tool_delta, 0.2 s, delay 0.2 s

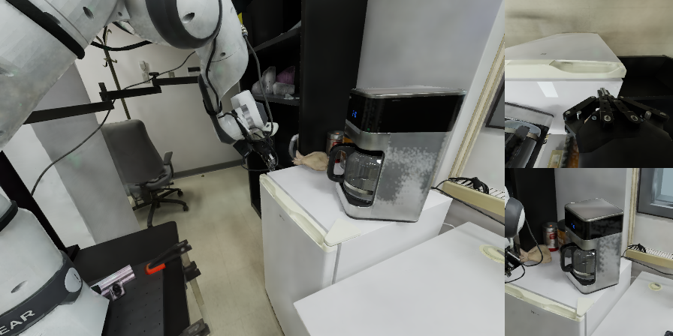R 61 370 779, 32 94 11, -35 1 94, 0. Camera 416, -3 42 91, 100 7 0

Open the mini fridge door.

R499502512500500500500
